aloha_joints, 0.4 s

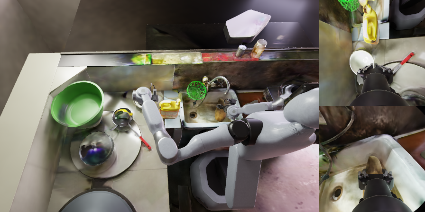R joints -8 75 -75 88 112 25 67, 470 12 70, 60 -6 -80, -26 -96 -12, 74. L joints 144 -17 -113 -86 5 -20 70, 322 681 347, 27 4 -96, -96 0 -27, 5. Camera -320 594 1486, 50 -1 -87, -3 -100 0
[2.517, -0.294, -1.967, -1.495, 0.094, -0.353, 1.228, 0.05, -0.135, 1.302, -1.313, 1.541, 1.956, 0.443, 1.169, 0.83]

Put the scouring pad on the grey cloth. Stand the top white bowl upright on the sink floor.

[2.548, -0.434, -1.999, -1.622, 0.082, -0.341, 1.240, 0.00, -0.130, 1.197, -1.325, 1.664, 1.847, 0.412, 1.085, 0.38]
